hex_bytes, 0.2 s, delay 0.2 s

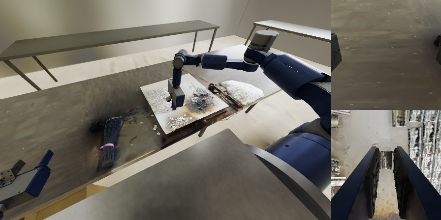R 58 527 467, 0 100 1, -28 -1 96, 12. L -529 459 124, -40 36 85, 91 1 42, 86. Base. Head -25 50. Camera 594, 0 76 64, 100 0 0

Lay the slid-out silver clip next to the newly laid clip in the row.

81A8178258008007DBEC8800800800800800800000800800800800800
